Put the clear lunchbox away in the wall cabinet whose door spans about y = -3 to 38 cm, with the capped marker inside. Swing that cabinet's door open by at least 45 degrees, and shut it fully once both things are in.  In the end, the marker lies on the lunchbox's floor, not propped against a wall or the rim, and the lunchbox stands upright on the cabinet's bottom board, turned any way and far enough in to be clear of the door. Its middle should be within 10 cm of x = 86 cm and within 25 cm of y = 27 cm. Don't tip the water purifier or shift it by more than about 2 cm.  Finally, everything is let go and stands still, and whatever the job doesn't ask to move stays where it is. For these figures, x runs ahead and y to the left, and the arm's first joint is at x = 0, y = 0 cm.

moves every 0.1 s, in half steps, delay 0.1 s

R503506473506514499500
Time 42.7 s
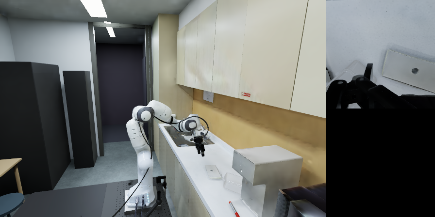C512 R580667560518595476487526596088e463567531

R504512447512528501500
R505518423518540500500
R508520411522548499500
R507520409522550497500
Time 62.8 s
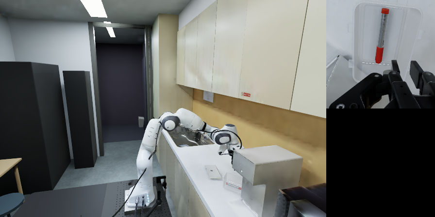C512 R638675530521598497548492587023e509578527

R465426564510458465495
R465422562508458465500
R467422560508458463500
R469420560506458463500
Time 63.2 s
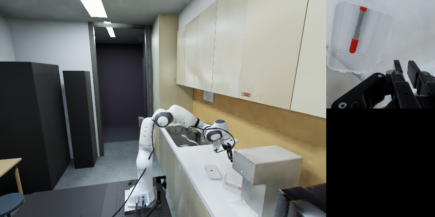C512 R635664541538592507527481594017e496572528

R471420560506458463500
R473420560506458463500
R475420561506458461495
R477420563504458461495
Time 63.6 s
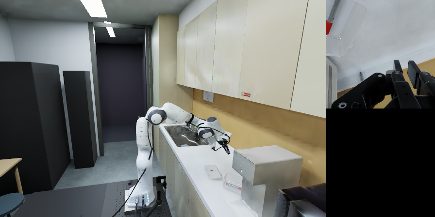C512 R631652551552583520503474597016e485569529

R479420565504458461495
R480418567504458461500
R482416567505458459500
R486414566505458459500
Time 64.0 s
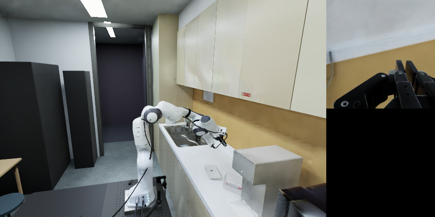C512 R627640562560572535479473594011e477567529

R488414566505460459500
R490412568505460459500
R490410572507460459495
R491406578510458461495
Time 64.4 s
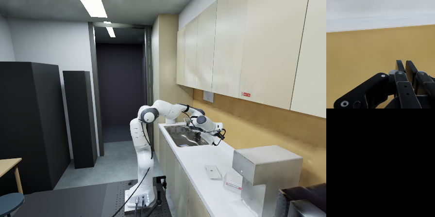C512 R624629571566558548457476587010e471567528

R495400581513458460495
R500394583515458460500
R506392584515460458500
R508390584517462458500
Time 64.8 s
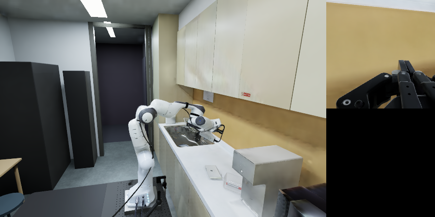C512 R621617581564543563438481576004e469567527

R512388587519462457500
R514388587521464459500
R520386586523466459490
R526386588526466461496
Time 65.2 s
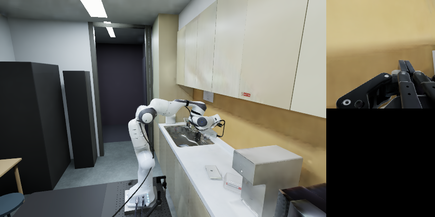C512 R619603593558526577423487563003e469567526

R535386591528468461500
R541386592530470462500
R549382595534474464500
R556380596538474465500
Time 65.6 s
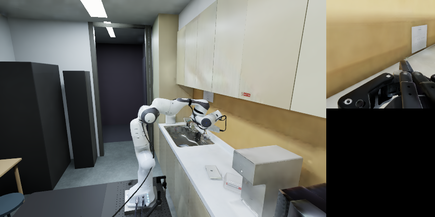C512 R619588604548506587413491549000e474567527

R562376598542476467500
R566374599547478468500
R568374599547478468500
R568372601549478468500
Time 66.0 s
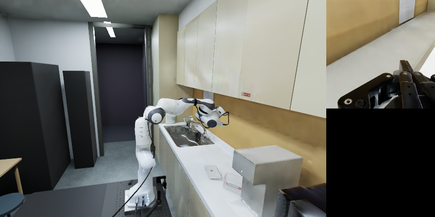C512 R623572617538482591407493537000e485569531

R568372601549478468500
R568372601549480470500
R557408572535486476500
R544440545524492481500
